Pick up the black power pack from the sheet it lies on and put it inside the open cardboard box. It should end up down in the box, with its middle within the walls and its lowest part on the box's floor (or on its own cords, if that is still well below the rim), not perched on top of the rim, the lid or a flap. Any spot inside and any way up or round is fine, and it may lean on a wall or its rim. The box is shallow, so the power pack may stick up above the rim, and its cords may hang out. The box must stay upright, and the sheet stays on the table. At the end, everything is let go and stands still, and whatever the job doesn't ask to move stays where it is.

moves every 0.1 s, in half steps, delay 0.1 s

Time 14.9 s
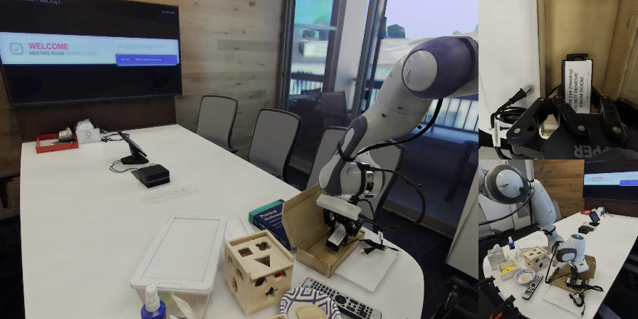C521 R594655462499600499426500567051e604504386

R501518507
R501516507
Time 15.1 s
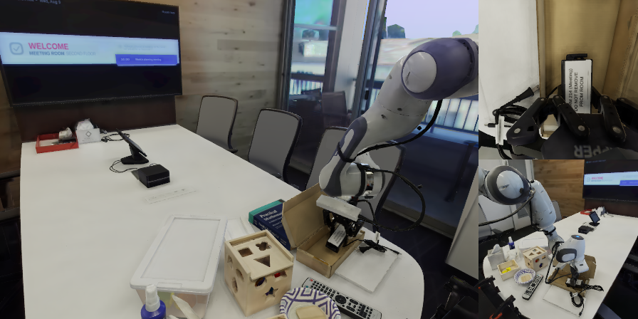C521 R594656462499600499426500567051e604504386

R501516507
R501516507
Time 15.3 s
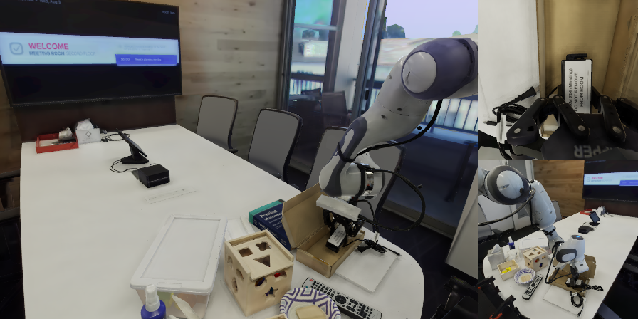C521 R594656462499600499426500567051e604504386

R501516507
R501516507
R501516507
R501516507501502499514
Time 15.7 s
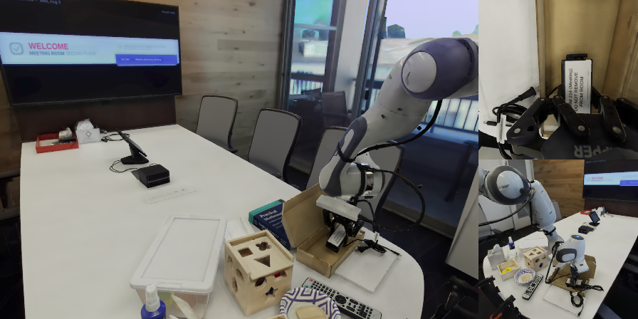C521 R594656462499600499426500568051e604504386

R501516507501502499512
R501516507501502499512
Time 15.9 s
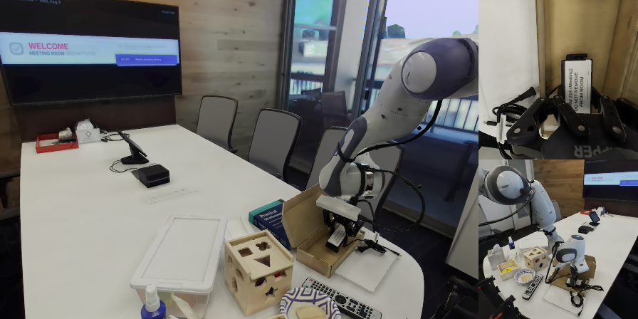C521 R594656462499600499426500568054e604505386

R503516506501502499506
R504510502
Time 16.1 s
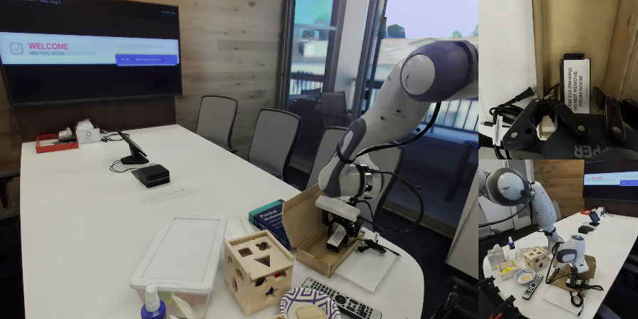C521 R594657463499600500427500568063e604506386

R504502499
R504496499
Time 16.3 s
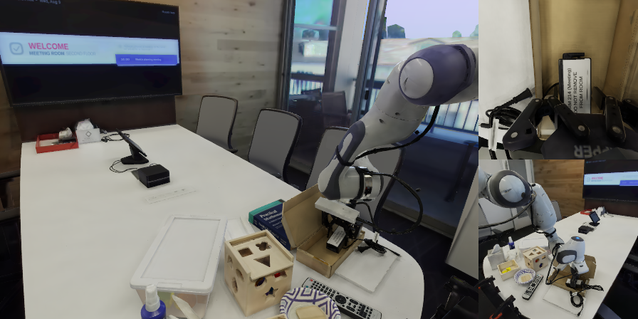C521 R594658463500600500427500568063e604507386

R504494499
R503494497
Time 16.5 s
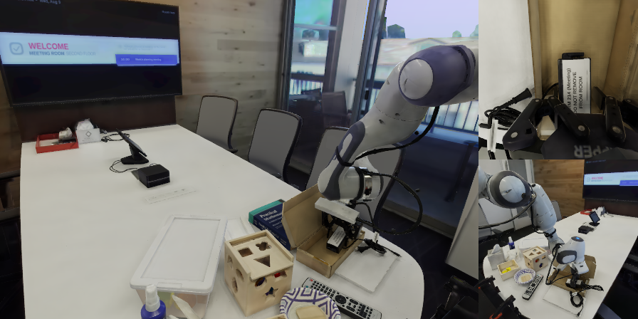C521 R594659463500600500427500568063e604507386

R503494497
R503494497
R503474497
R503454497
R504420496
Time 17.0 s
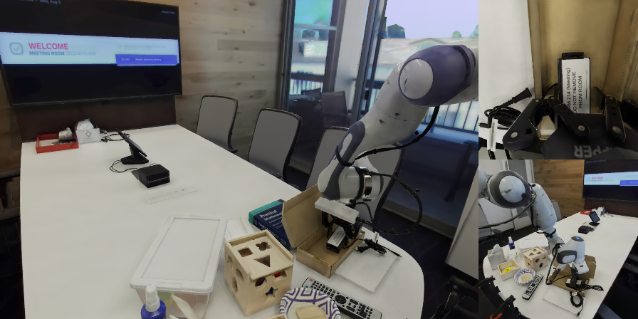C521 R594658463500600501427499569063e604507386

R504390490
R502360484496498498524
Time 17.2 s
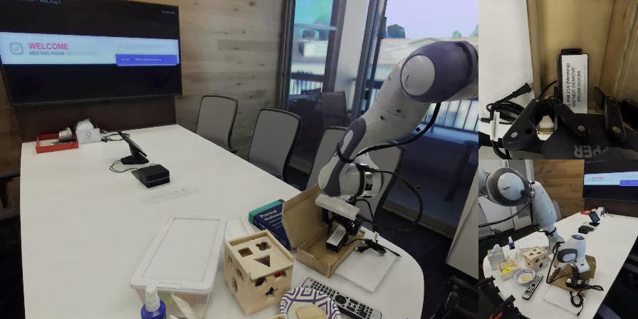C521 R594654465499600502427498569063e604504386

R499340476494498497524
R499344470493498498523
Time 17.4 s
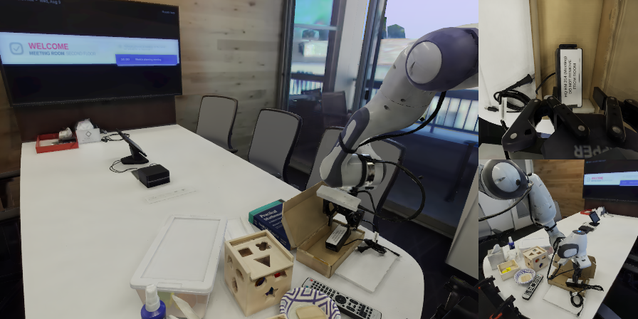C521 R594646467499600503427498569070e605498384

R499358465493500498514
R501404463493500498505
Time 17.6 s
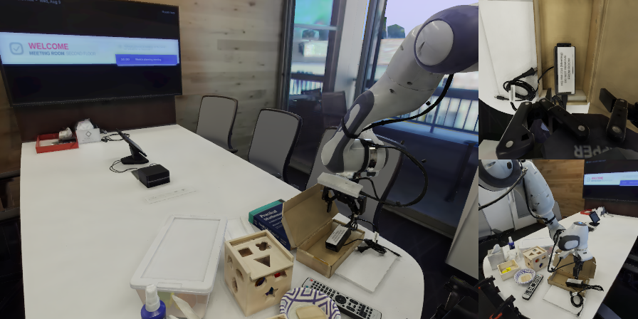C521 R594635467499600503427498568086e605491380

R502446462493500498500
R502478465494500497500
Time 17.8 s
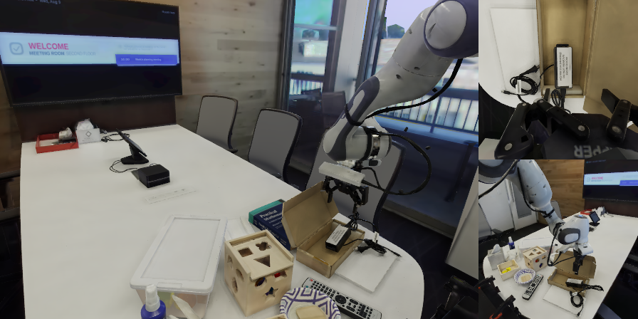C521 R594627467499600503427497569088e606486378

R504492469494498497500
R502494473494498497500
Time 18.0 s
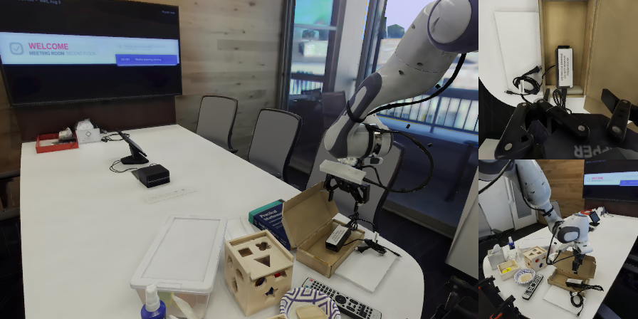C521 R594626466499600502428498569088e606484377

R500490480
R499488484
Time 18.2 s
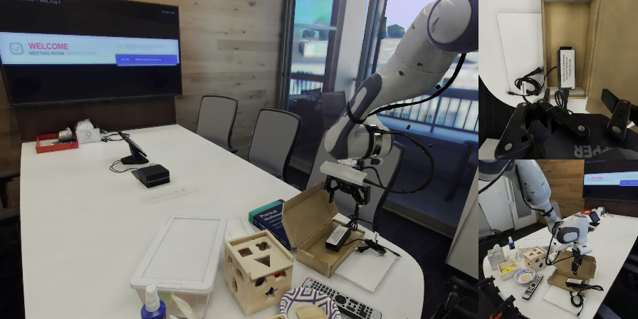C521 R594627464499600501427499569088e606484377

R497488489
R499490493
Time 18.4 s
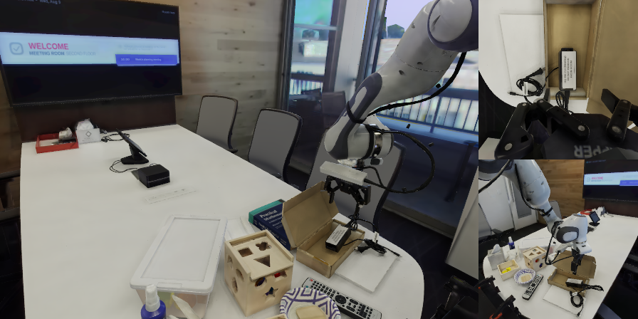C521 R594626463500600501427500568088e606483376

R502496496
hold
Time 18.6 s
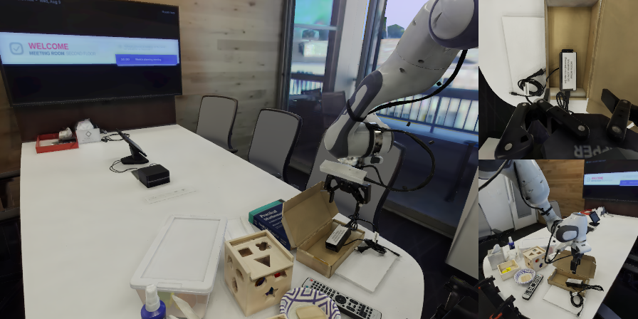C521 R594625463500600500427500568088e606482376

hold
hold
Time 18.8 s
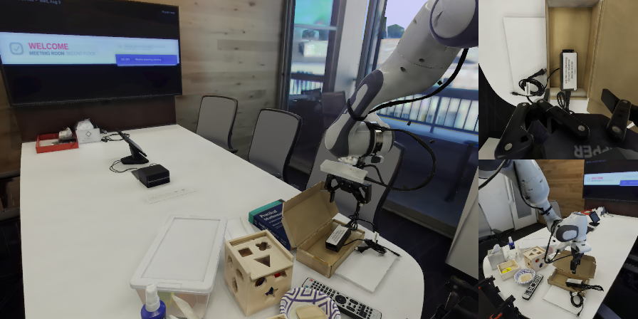C521 R594625463500600500427500568088e606482375

hold
R498502504
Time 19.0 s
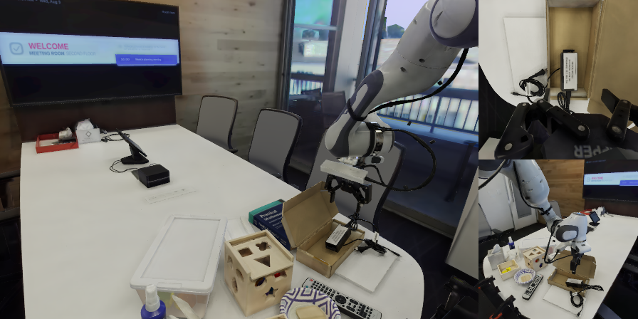C521 R594625463500600500427500568088e606482375

R498502504
R498502504
R498502504
R498502504
R498502504
R498502504
R498502504
R498502504
R498502504
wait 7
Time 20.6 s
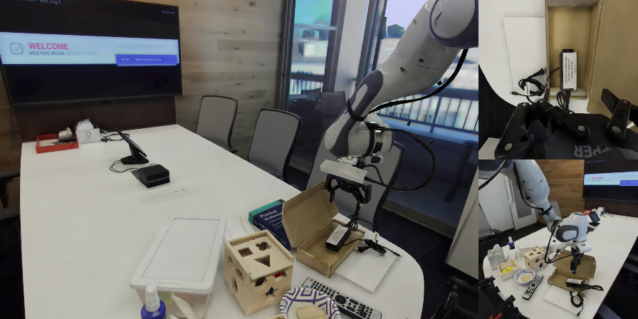C521 R594625463500600500427500568088e606482376

hold
hold
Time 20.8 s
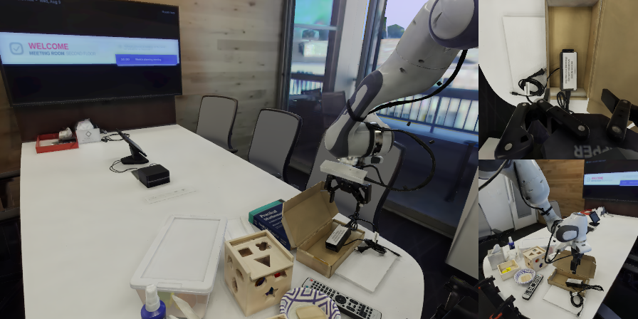C521 R594625463500600500427500568088e606483376

hold
hold
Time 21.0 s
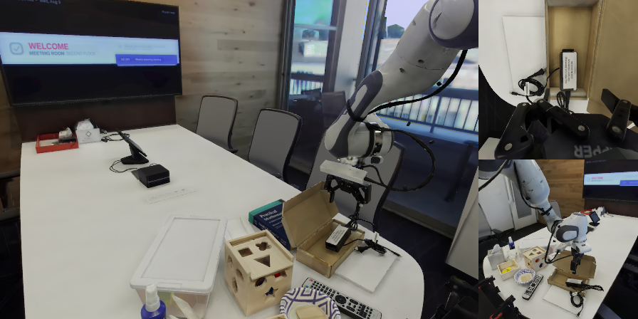C521 R594625463500600500427500568088e606483376

hold
hold
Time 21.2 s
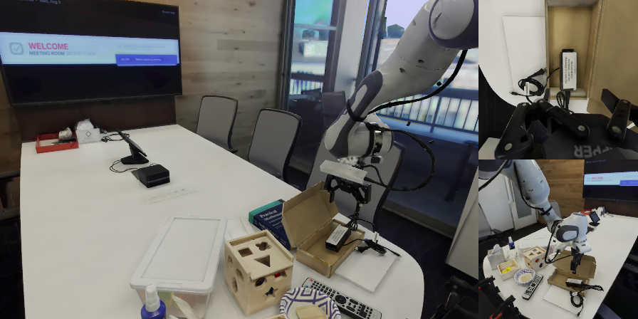C521 R594625463500600500427500568088e606483376

hold
hold
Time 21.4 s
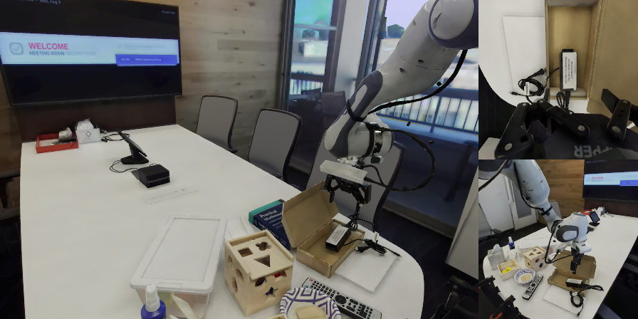C521 R594625463500600500427500568088e606483376

done
